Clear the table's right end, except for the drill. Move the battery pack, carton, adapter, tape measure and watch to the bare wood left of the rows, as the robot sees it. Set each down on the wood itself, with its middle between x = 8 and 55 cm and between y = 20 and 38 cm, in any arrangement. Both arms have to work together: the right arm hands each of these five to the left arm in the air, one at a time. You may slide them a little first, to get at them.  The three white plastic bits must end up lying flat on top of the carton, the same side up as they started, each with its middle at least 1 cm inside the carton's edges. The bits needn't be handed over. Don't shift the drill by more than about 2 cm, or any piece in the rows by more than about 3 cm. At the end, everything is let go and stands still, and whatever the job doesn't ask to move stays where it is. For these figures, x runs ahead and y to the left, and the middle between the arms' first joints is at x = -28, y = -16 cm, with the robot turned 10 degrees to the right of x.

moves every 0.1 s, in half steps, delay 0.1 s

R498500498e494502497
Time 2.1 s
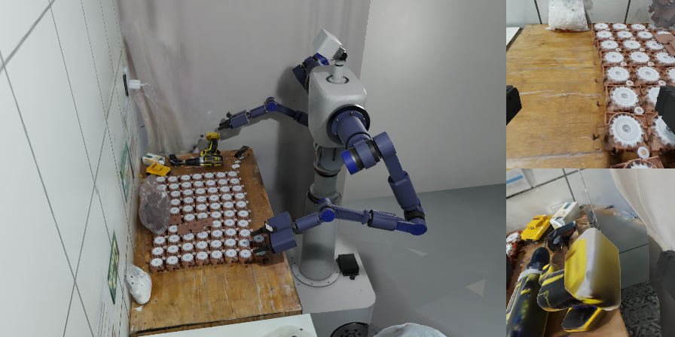C535 R455789761407536491501528596082e603797777 L499795552409540492491499600081e652782567

R494506497501504494500e481508488 L502506504
R489506493499508488500e460514478 L502506504
R485500490498512486500e443518468 L502504502
R483492492496516483500e430520460
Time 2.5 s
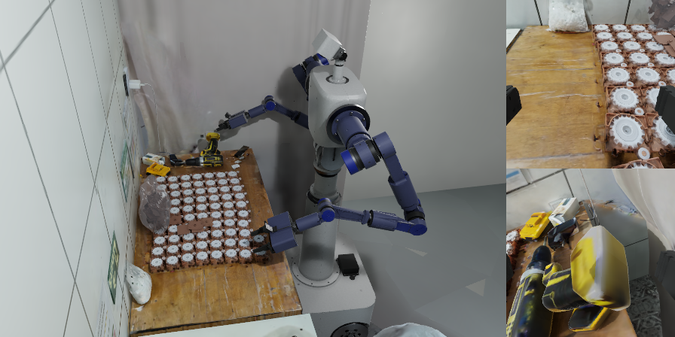C535 R454789759409541493506529596082e597799774 L499794552408540492491499600081e652782567

R484486498494522483500e420518455
R489476505492528483500e413514450
R497468512490532485500e413508450
R502466516489534489500e416502455
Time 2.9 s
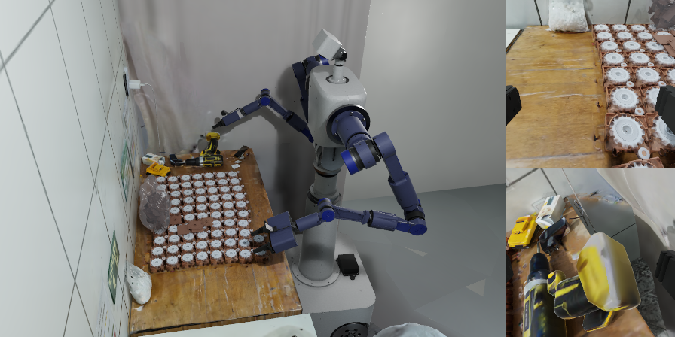C535 R452785758415552506526533591082e580803765 L499794552409540492491499600081e652782567

R508466515487534491500e422498457
R512470515487530491500e433494465
R513478513491522493500e449494472
R507488509494514497500e473496485
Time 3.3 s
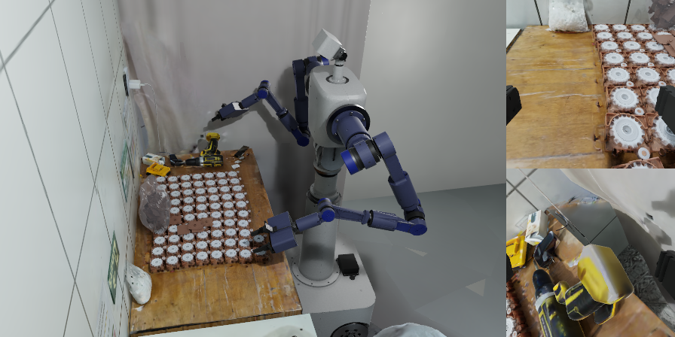C535 R453777760421559519548539579082e565802757 L499794552409540492491499600081e652782567

R503498506498506498500e491498493
R502504504
R500506504
R500506504
